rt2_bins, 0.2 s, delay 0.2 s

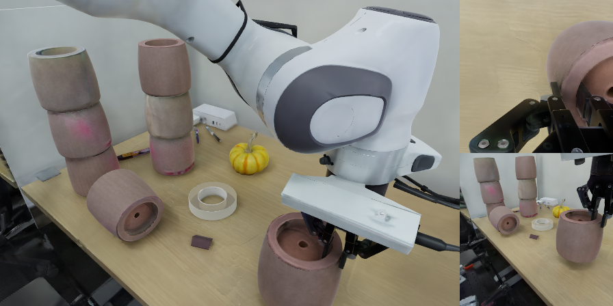R 425 -316 178, 0 0 -100, -3 100 0, 22. Camera 76 -368 556, 69 50 -52, 59 -81 0

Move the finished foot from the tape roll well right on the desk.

0 118 107 128 128 128 127 255
